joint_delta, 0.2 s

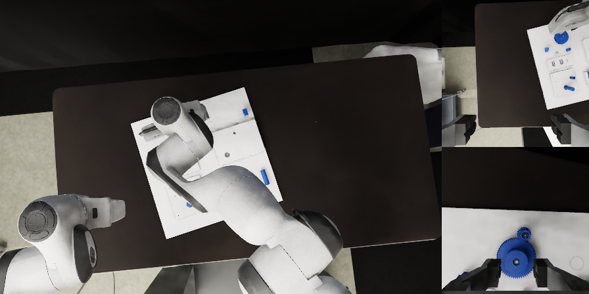R joints 30 49 3 -86 -3 137 64, 601 136 62, 2 1 -100, 26 -97 0, 34. L joints 5 -25 9 -151 6 128 57, 380 350 292, 2 1 -100, -3 -100 -2, 78. Camera 402 23 1285, 10 -1 -99, -10 -99 0

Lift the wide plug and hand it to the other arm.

R481412481352495611476502
